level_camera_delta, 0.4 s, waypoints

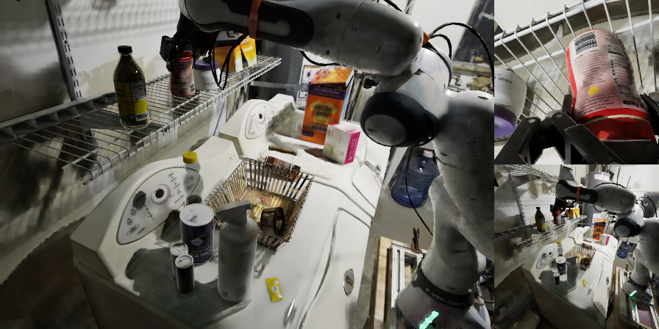R -177 209 849, -36 85 38, -73 0 -68, 69. Camera 630, 3 53 85, 100 -6 0

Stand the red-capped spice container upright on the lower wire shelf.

R495534499497499497460
